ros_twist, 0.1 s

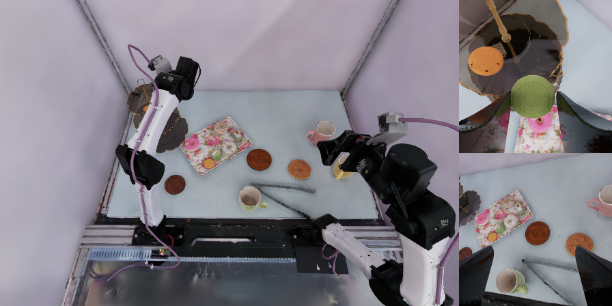R 156 -258 428, 94 20 -26, 12 -94 -31, 84. L 452 266 298, 58 62 -52, 71 -70 -3, 45. Camera -176 9 951, 51 2 -86, 1 -100 -2

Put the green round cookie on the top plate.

right_twist: {linear: {x: 0.000, y: 0.000, z: 0.000}, angular: {x: 0.00, y: 0.00, z: 0.00}}
right_gripper: {position: 0.084}
left_twist: {linear: {x: 0.021, y: 0.031, z: 0.003}, angular: {x: 0.06, y: 0.02, z: 0.00}}
left_gripper: {position: 0.040}
